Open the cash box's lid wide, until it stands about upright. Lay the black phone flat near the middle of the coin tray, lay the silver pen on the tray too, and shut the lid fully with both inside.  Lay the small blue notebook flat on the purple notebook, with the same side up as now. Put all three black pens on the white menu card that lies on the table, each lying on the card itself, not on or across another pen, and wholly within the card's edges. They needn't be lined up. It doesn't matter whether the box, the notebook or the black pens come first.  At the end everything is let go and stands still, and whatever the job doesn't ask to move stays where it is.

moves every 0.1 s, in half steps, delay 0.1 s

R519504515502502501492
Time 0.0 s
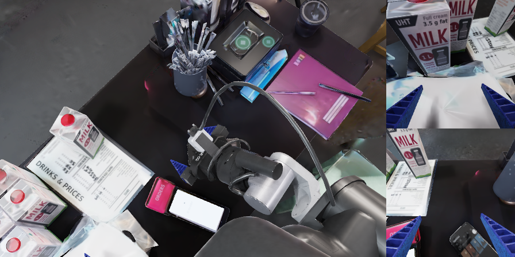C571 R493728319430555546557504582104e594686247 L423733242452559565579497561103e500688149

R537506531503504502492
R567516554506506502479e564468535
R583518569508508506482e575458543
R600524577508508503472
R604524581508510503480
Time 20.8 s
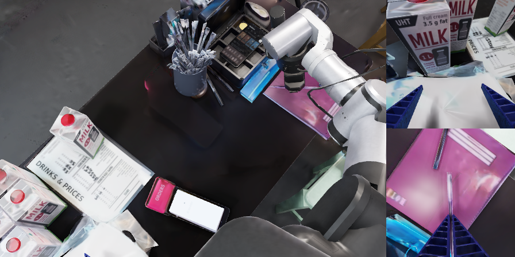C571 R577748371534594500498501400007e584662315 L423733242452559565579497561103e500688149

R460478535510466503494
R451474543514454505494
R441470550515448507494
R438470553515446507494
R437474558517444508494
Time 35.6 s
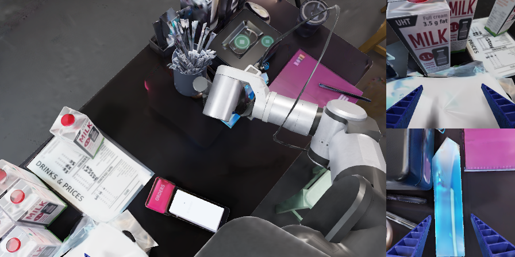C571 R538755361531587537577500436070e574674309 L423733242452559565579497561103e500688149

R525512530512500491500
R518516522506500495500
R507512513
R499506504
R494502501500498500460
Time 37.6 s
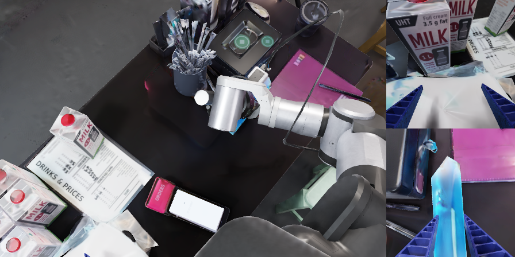C571 R543751359534584542577500437044e579673308 L423733242452559565579497561103e500688149

R504498501
R504498501
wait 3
R511500489500488500490
R523500477500476500490
R539502462500458500490
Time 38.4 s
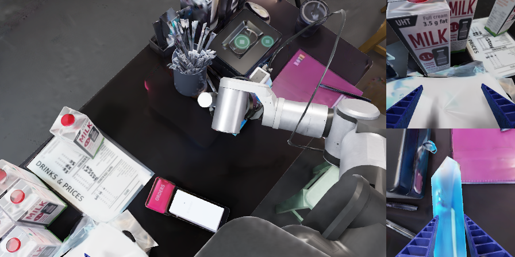C571 R546750357531584545582500443044e586669307 L423733242452559565579497561103e500688149

R550502455500446500490
R563504458498440499490
R563502468498438499490
R568500487498440499490
R568502500500440500490
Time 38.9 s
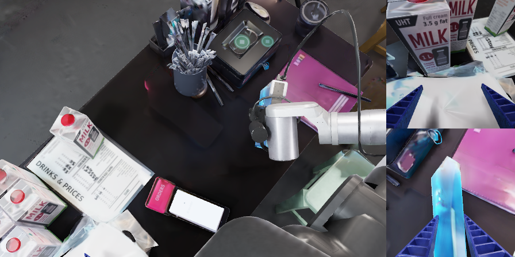C571 R560751349503584554600501493044e608652303 L423733242452559565579497561103e500688149

R574500522501440498490
R580504531500438497490
R583500547501438496490e514434495
R585502543500440497490
R582500551501442498490
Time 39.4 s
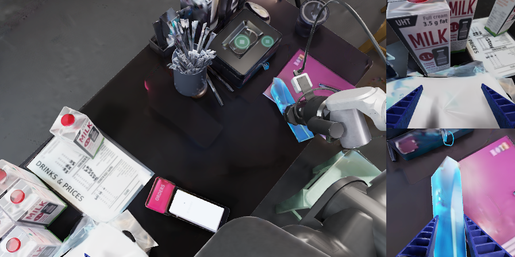C571 R577751357472584547588502548044e616633302 L423733242452559565579497561103e500688149

R583500549502444497490
R565504540502458497490
R548512530501472498490
R522522517500484500490
R513528510501494498490
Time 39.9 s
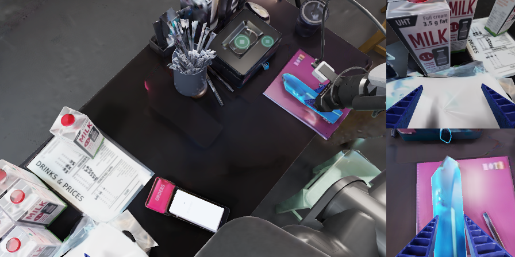C571 R591753366459584536566501575044e615637302 L423733242452559565579497561103e500688149

R502522501
R500514500
R497506500500498500523
R498502499500498500523
R500500497500500500519
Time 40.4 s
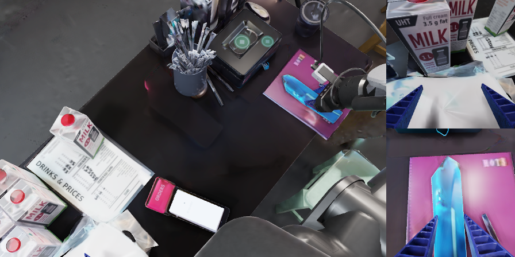C571 R591756366458584536565500576063e614641302 L423733242452559565579497561103e500688149

hold
hold
hold
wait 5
R505480496
R513458493
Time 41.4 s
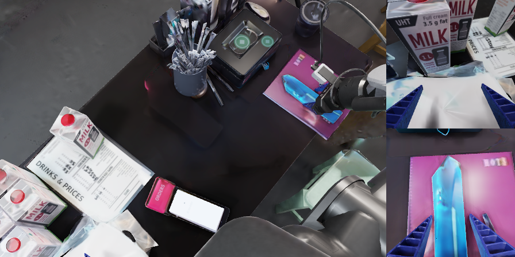C571 R591755365458584536565501576066e615639302 L423733242452559565579497561103e500688149

R536458495503490492491
R554470496505482484490
R583480501510474475475
R600486504513466467480
R599494506512470469478
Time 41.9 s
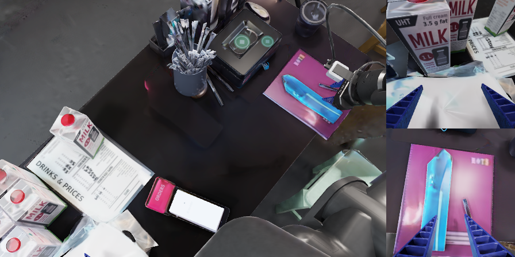C571 R608747366467588534548484586039e617633301 L423733242452559565579497561103e500688149

R582498508510474475487
R555510507505486486492
R534518509
R514514505
R506504502
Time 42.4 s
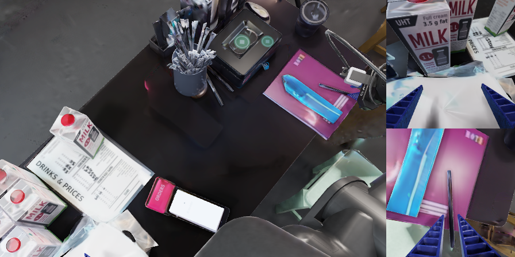C571 R621749368473590535535476590025e617637299 L423733242452559565579497561103e500688149

hold
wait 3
R492518504
R485534509498498499500
R485536509
R491530511
